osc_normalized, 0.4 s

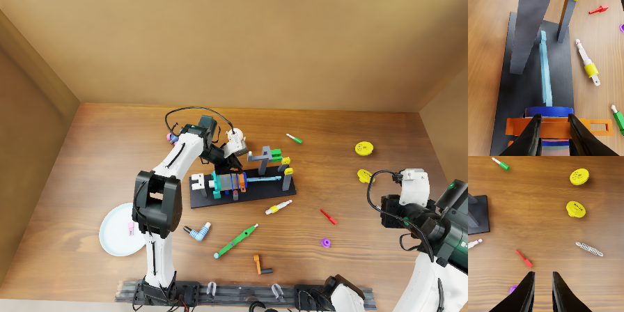R 220 -343 308, 62 -7 -78, -4 -100 6, 16. L 390 31 126, -11 -75 -65, -93 -15 33, 22. Camera 12 40 895, 49 1 -87, 3 -100 0

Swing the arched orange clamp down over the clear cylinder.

[0.000, 0.000, 0.000, 0.000, 0.000, 0.000, 0.65, 0.000, 0.010, -0.004, 0.012, -0.006, 0.000, 0.81]
